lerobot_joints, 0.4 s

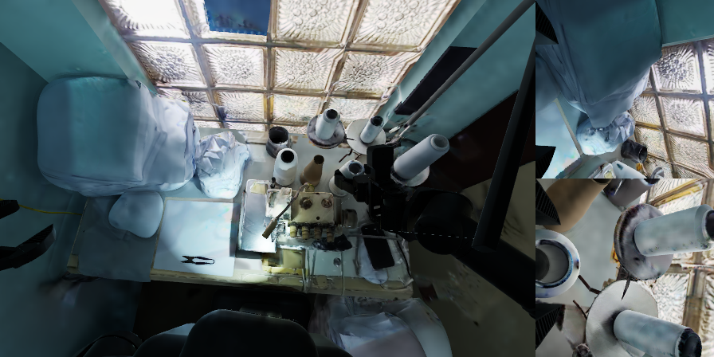R joints 79 -104 -73 -126 -114 30 -39, 486 -241 137, 65 17 -74, 26 -97 0, 77. L joints 53 51 114 -138 80 82 -43, 265 433 349, 73 -34 -59, -41 -91 2, 94. Camera 194 -18 865, 32 2 -95, 8 -100 0
{"right_j1.pos": 78.6, "right_j2.pos": -103.6, "right_j3.pos": -72.5, "right_j4.pos": -126.1, "right_j5.pos": -114.1, "right_j6.pos": 29.6, "right_j7.pos": -39.0, "right_grip.pos": 82, "left_j1.pos": 53.4, "left_j2.pos": 50.8, "left_j3.pos": 113.8, "left_j4.pos": -137.6, "left_j5.pos": 79.8, "left_j6.pos": 81.6, "left_j7.pos": -43.4, "left_grip.pos": 100}

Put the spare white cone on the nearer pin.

{"right_j1.pos": 79.0, "right_j2.pos": -103.8, "right_j3.pos": -72.3, "right_j4.pos": -126.0, "right_j5.pos": -113.8, "right_j6.pos": 29.2, "right_j7.pos": -38.9, "right_grip.pos": 24, "left_j1.pos": 53.4, "left_j2.pos": 50.8, "left_j3.pos": 113.8, "left_j4.pos": -137.6, "left_j5.pos": 79.8, "left_j6.pos": 81.6, "left_j7.pos": -43.4, "left_grip.pos": 100}
